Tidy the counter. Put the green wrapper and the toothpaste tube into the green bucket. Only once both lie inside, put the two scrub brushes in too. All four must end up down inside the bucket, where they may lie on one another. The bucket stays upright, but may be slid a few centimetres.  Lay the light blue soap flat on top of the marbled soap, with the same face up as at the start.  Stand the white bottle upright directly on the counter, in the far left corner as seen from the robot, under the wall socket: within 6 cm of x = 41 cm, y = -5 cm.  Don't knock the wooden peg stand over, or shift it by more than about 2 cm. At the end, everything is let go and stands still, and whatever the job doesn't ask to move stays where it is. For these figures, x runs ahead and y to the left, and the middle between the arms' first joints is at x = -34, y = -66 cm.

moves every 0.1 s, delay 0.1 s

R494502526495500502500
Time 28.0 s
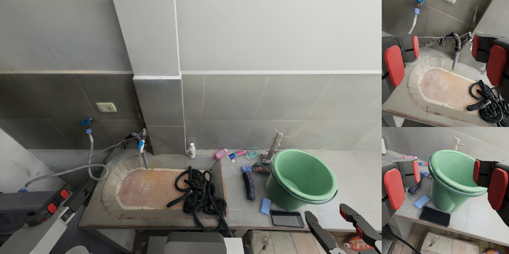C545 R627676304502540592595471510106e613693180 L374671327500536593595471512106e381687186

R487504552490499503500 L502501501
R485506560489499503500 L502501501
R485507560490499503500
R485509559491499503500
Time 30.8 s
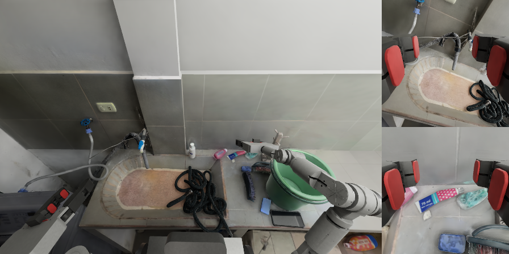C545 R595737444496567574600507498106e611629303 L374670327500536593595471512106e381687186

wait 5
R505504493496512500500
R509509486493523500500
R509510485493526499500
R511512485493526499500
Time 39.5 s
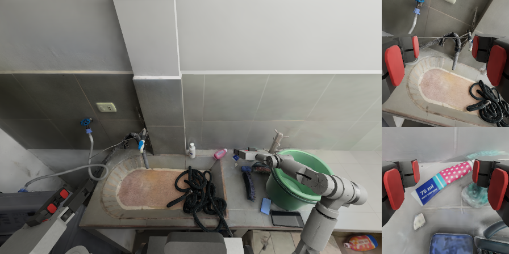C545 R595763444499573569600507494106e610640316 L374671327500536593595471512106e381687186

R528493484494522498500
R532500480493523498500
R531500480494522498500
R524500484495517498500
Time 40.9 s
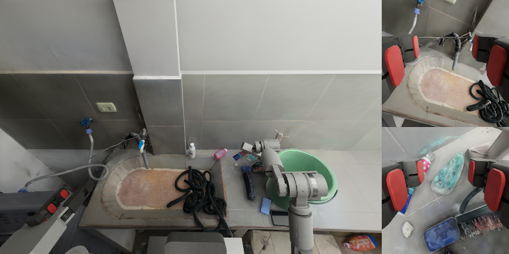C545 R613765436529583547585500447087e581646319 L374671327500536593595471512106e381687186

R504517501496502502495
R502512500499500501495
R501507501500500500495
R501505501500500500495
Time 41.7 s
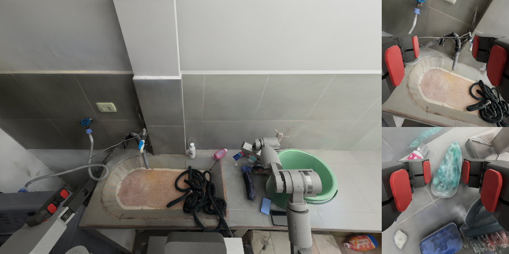C545 R615772437529586543583500445059e583653325 L374671327500536593595471512106e381687186

R500501500500500500495
R500502500500500500495
R500501500500500500495e506500501
R500501499500500500495e506500501
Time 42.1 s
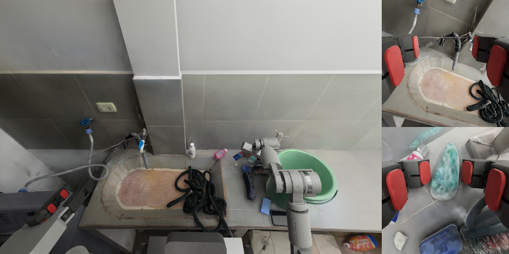C545 R615772438529585543583500445045e584653325 L374671327500536593595471512106e381687186

R501501500500500500495
R500500501500500500495
R500500500500500500495
R500500500500500500495
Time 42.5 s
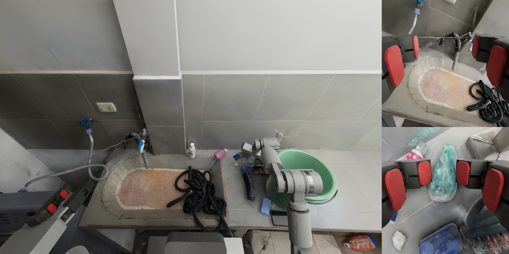C545 R615773437529586543583500445031e585653325 L374671327500536593595471512106e381687186

R498487500500500500495
R495475501500500500495
R494466501500500500495
R493462502500500500508
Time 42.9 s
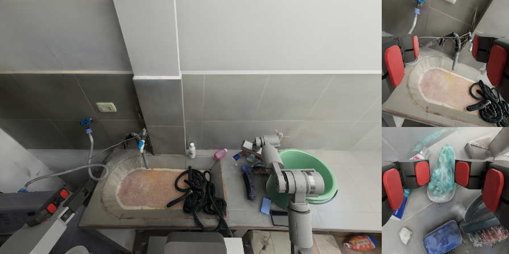C545 R615766437529586543583500444027e585651324 L374671327500536593595471512106e381687186

R495478501
R499495500
hold
hold
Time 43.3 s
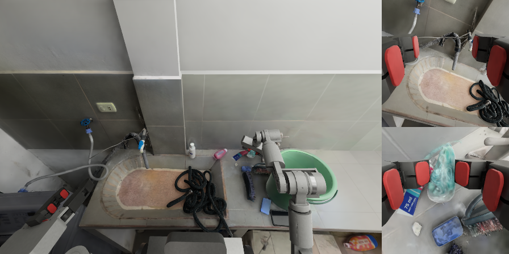C545 R613758438529585543583500444027e584649322 L374671327500536593595471512106e381687186

hold
R496483493499501498505
R492466487498502497500
R489453482499501497500
R489445479499501497500
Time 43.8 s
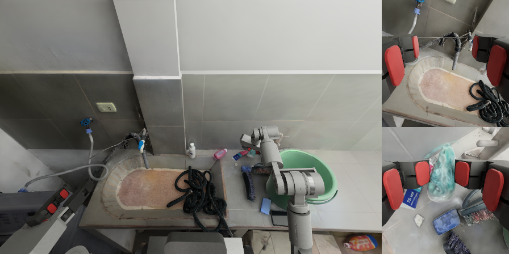C545 R610749434531586541582497443027e581647320 L374671327500536593595471512106e381687186

R492442477499501497500
R493444476499500498500
R495444475499500498500
R498444473
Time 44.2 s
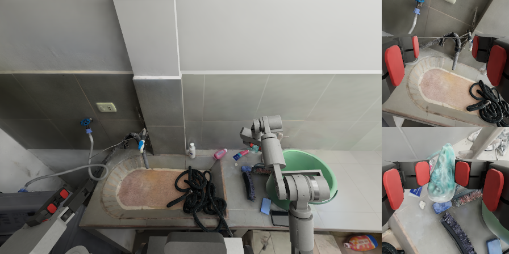C545 R606725424535585539582493443027e578640313 L374671327500536593595471512106e381687186

R503447470499499499500e509483484
R508448468e512482484
R518455464499500501500
R524461460498500502500
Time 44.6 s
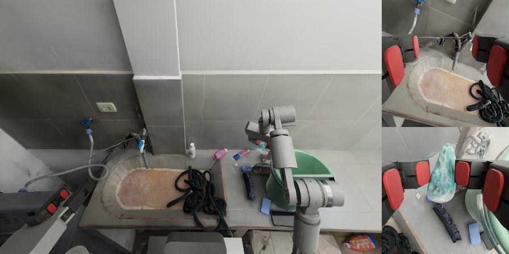C545 R608702411536585539582491444027e581633305 L374671327500536593595471512106e381687186

R533471458498500503500
R539481457498500505500
R543492459498500506500
R544504460498500506500
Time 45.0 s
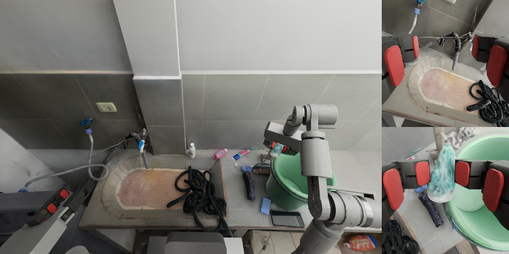C545 R623692393531588535583494444027e592622291 L374671327500536593595471512106e381687186

R542520464497500506500
R538533468495500506500
R530544475495500506500
R523551480495500506500
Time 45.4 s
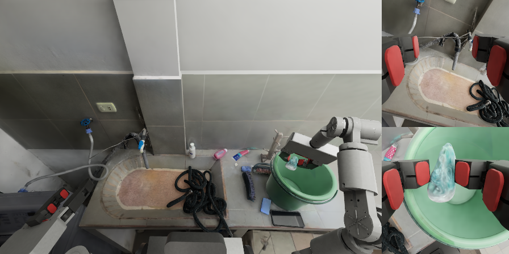C545 R640702377523593530583498444027e607618279 L374671327500536593595471512106e381687186

R518555485495500505500
R514557488495500504500
R511559490496500503500
R509560492496500503500
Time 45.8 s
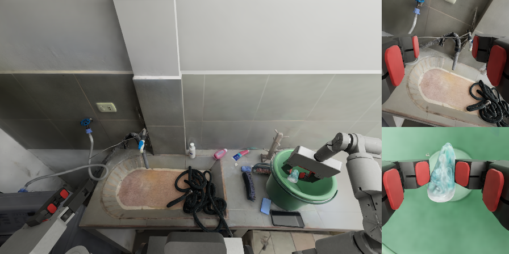C545 R647726371516596523583500444027e618619277 L374671327500536593595471512106e381687186

R506559494497500503500e512506513
R504558496e509507515
R503548499
R501539500
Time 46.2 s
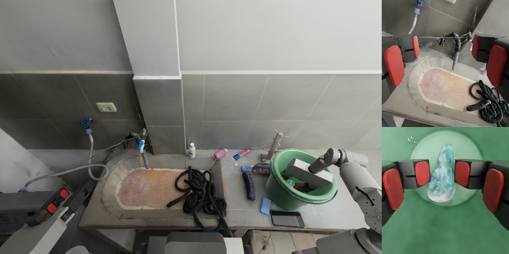C545 R650751368513597519583500444026e624621282 L374671327500536593595471512106e381687186

R501530501
R500522501
R500512500
R500503500
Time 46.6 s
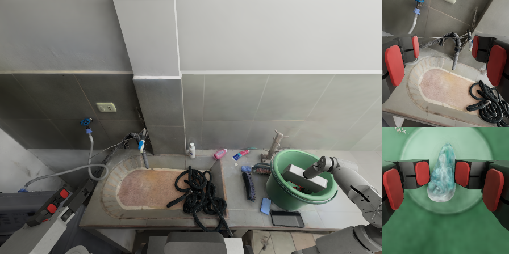C545 R650763368513597520583500445026e626623285 L374671327500536593595471512106e381687186

hold
hold
hold
R500500500499500500540
R500500500499500500540
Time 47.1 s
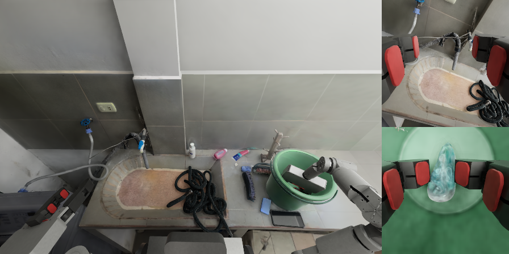C545 R650763368513597519583500444031e626623286 L374671327500536593595471512106e381687186

R500500500500500500540
R500500500500500500540
R500500500500500500535
R500500500500500500519
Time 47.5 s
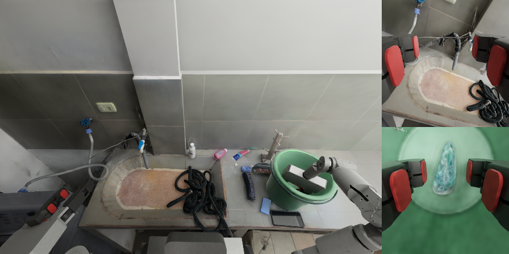C545 R650763368513597519583500444098e626624286 L374671327500536593595471512106e381687186

hold
hold
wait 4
R500483500
R500465500
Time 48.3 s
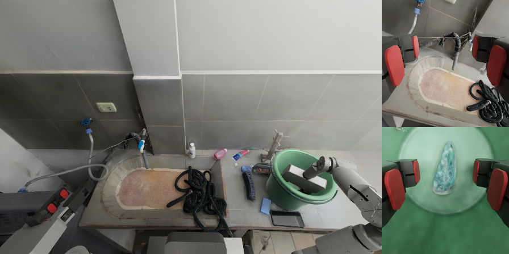C545 R650762368513597519583500444106e626623285 L374671327500536593595471512106e381687186

R500450501501499501500
R500442501501497502500
R498439502502495503500
R497439502503494504500
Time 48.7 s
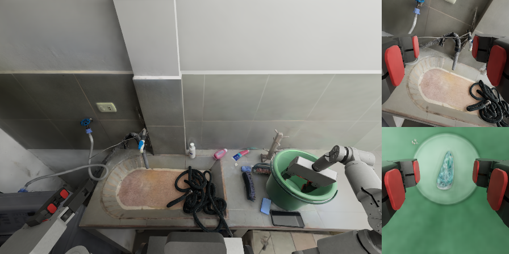C545 R650741369511597521584502447106e625621279 L374671327500536593595471512106e381687186

R495439503504493505500
R492440505504492505500
R485442506504490505500
R479444509505489505500
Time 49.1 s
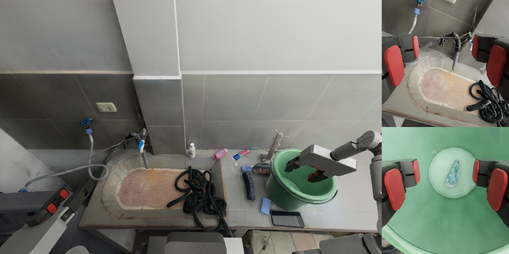C545 R648714371502596527590511457106e627621276 L374671327500536593595471512106e381687186

R467454512505489503500
R457462516504490502500
R450472518503490501500
R447481519503490499500
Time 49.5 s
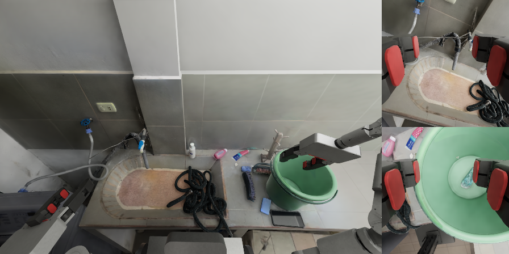C545 R632695377493594534595517472106e624622281 L374671327500536593595471512106e381687186

R444488520504491499500
R443493521504491499500
R444501521503491500500
R444509521503492501500
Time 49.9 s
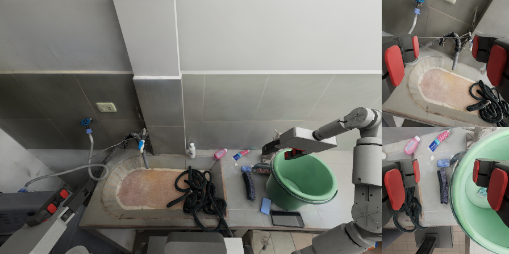C545 R608690386489592537598517488106e616621284 L374671327500536593595471512106e381687186

R447521520504493503500
R451529518504493504500
R456537516503493506500e503499496
R461543515503494507500
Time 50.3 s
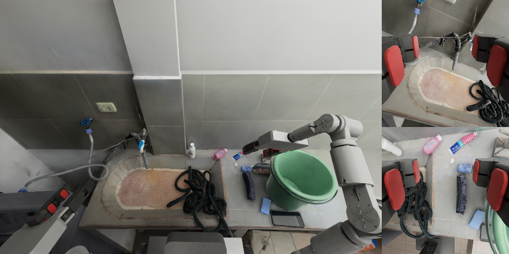C545 R586701395480589540598522500106e613621285 L374671327500536593595471512106e381687186

R466547516503495507500
R471550517503495506500
R476549520503496506500
R482547523502497505500
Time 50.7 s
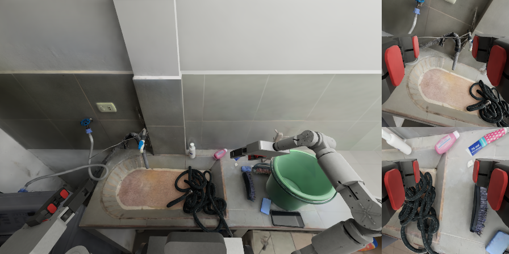C545 R573721402468585542595531508106e619623288 L374671327500536593595471512106e381687186

R491537522501499503500
R498529520
R499515510
R500503502
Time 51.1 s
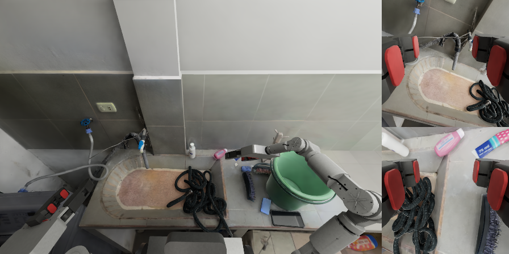C545 R569735410465583542593534510106e623629297 L374671327500536593595471512106e381687186

R499499500
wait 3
R500515519501500500500
R500529538503500500500
R500536543503501500500
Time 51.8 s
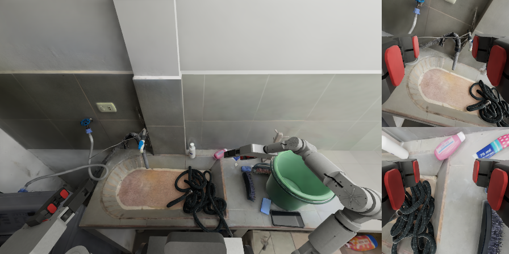C545 R569739416464582544593535511106e623632302 L374671327500536593595471512106e381687186

R501536544503501500500
R499537538503501501500
R499539532
R499532519501500500500
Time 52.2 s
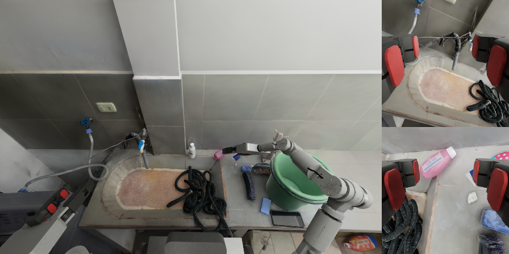C545 R569755434465580548593534511106e623644315 L374671327500536593595471512106e381687186

R500526507
R500515503
R500508501
R500505500
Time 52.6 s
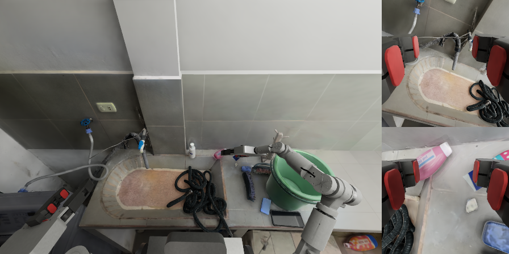C545 R569764437464580548593534512106e623651321 L374671327500536593595471512106e381687186

R500504500
R500503500
R500502500
R504502501499503499500
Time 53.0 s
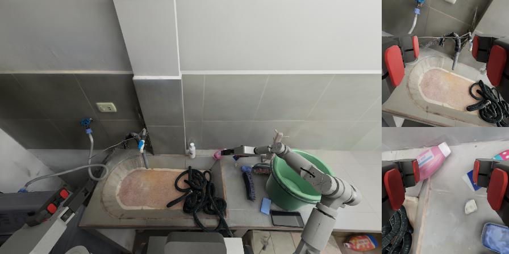C545 R569765438465580549593534512106e623651321 L374671327500536593595471512106e381687186

R507501502499505497500
R511500502499507496500
R515501502498508495500
R517502496497509495500
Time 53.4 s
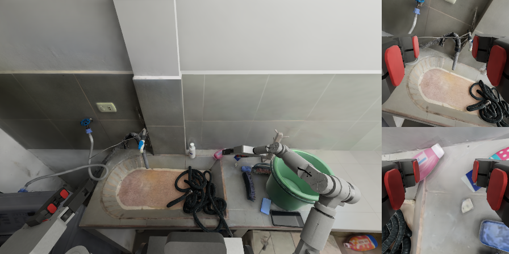C545 R573765439472582550595531504106e618648320 L374671327500536593595471512106e381687186

R516502490498509495500
R515501487499508496500
R514501485498506496500
R511501488498505497500
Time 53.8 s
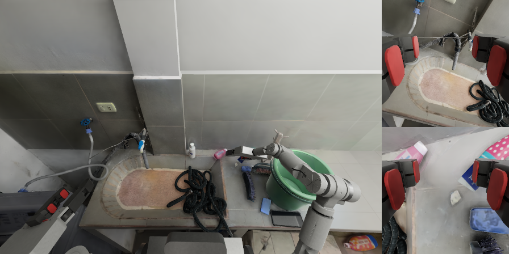C545 R580766434484585550597524491106e609642318 L374671327500536593595471512106e381687186

R508501491499505497500
R511487498500506497500
R514473504501507496500
R529480510503513492500
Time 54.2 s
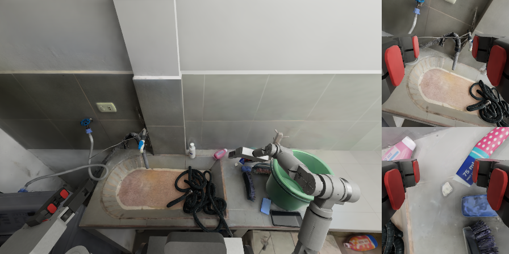C545 R584764431492587549596519482106e600638315 L374671327500536593595471512106e381687186

R543492514504519489500
R547498515504520488500
R546500516504520488500
R536501512503516490500
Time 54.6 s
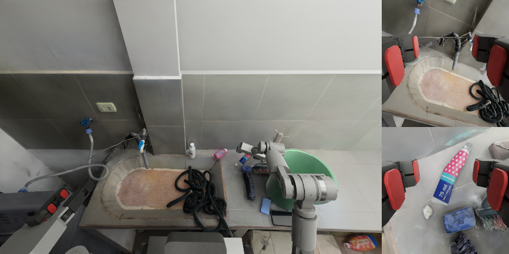C545 R603760437520583553590506457106e581641314 L374671327500536593595471512106e381687186

R527502508502512492500
R514501504501506496500
R503502500
R500501500
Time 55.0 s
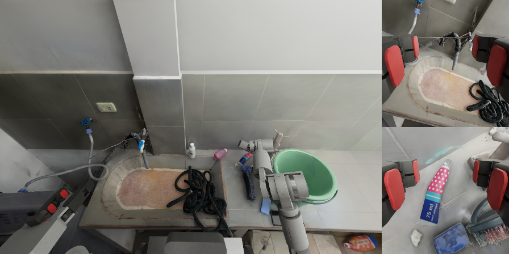C545 R612760440535579551583500444106e569651318 L374671327500536593595471512106e381687186

hold
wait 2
R498505502500500500495
R496509503500500500495
R496511503500499500495
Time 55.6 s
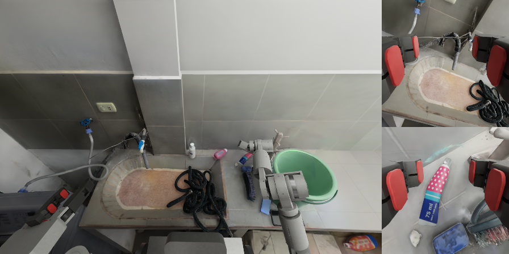C545 R612761440534579551583500444097e569651318 L374671327500536593595471512106e381687186

R496511504500499500495e507502505
R495511504500499500495e508502505
R496512503500499500495
R499512504500500500495
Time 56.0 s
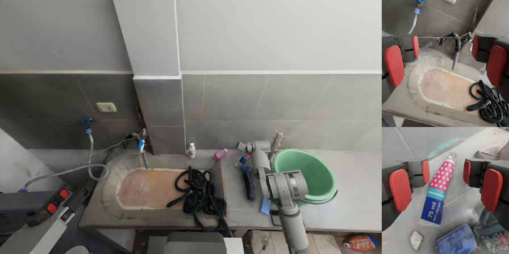C545 R610766442534579551584500445081e570653320 L374671327500536593595471512106e381687186

R502513504500500500495
R502512502500500500495
R502509502500500500495e509502505
R501505502500500500495e510500504
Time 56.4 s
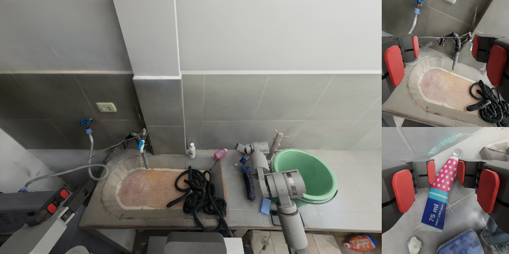C545 R609770443533579552584500446050e571656322 L374671327500536593595471512106e381687186

R501503501500500500495
R500502500500500500495
R500501500500500500495
R500501500500500500495
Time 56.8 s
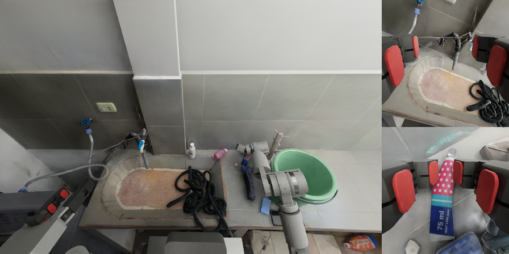C545 R610772444534579552584500445044e573656323 L374671327500536593595471512106e381687186

R500501500500500500495
R500501500500500500495e507498502
R500501500500500500495e507498502
R501500500500500500495
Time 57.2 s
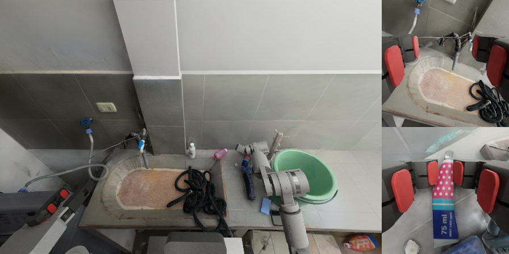C545 R610773443534579551584500446023e574656323 L374671327500536593595471512106e381687186

R500500501500500500495
R499488498500500500495
R497475495
R496465495
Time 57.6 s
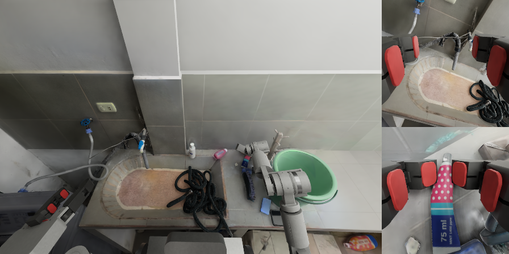C545 R610770442533579551584500445006e575654322 L374671327500536593595471512106e381687186

R495461494
R497477496500500500508
R500494499
hold
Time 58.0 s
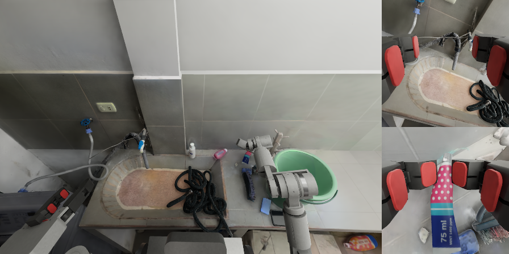C545 R608757442533579552584501445005e575648318 L374671327500536593595471512106e381687186

hold
hold
hold
R496483493499501499505
R493467485
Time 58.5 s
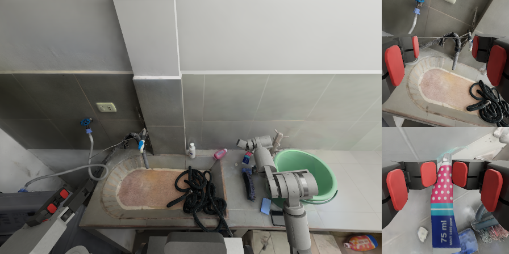C545 R608757440534579551583500445005e575647317 L374671327500536593595471512106e381687186

R493454480498500500500
R494445478496500500500
R498444477496500500500
R502443478496499500500e517482487
